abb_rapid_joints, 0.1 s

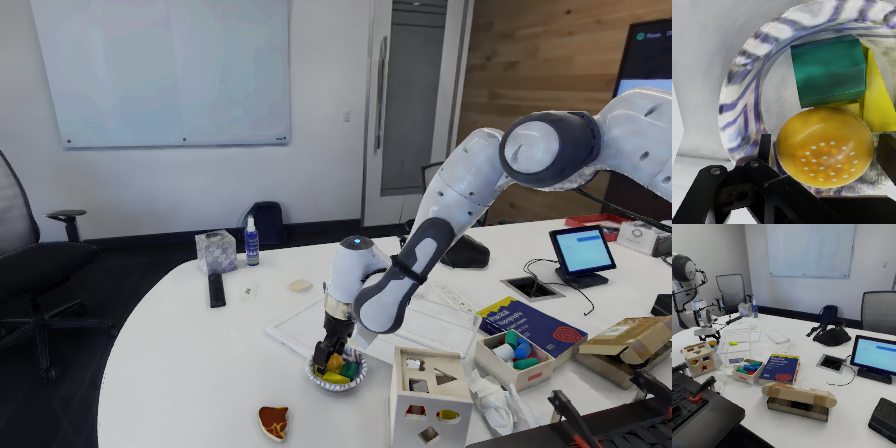R joints 22 66 12 -89 -30 162 11, 566 394 35, 13 11 -99, -66 75 0, 78. Camera -157 618 681, 89 -28 -35, -29 -96 3
MoveAbsJ [21.5,65.6,11.7,-89.4,-30.3,161.9,11.4], vmax, fine, tool0;
g_MoveTo 77.8;

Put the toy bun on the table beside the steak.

MoveAbsJ [21.4,65.6,11.8,-89.5,-30.3,161.9,11.4], vmax, fine, tool0;
g_MoveTo 74.1;
